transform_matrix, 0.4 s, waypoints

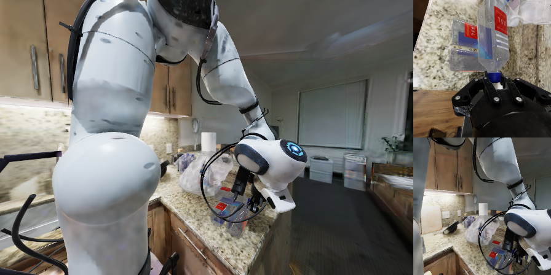R 447 -124 100, 43 42 -80, 87 2 49, 31. Camera -61 -263 422, 80 59 -6, 60 -80 -1
matrix: -0.221 0.874 0.434 0.447 0.909 0.024 0.415 -0.124 0.352 0.486 -0.800 0.100; gripper: 0.031

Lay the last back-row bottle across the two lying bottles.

matrix: -0.227 0.863 0.452 0.447 0.899 0.007 0.437 -0.119 0.374 0.506 -0.777 0.102
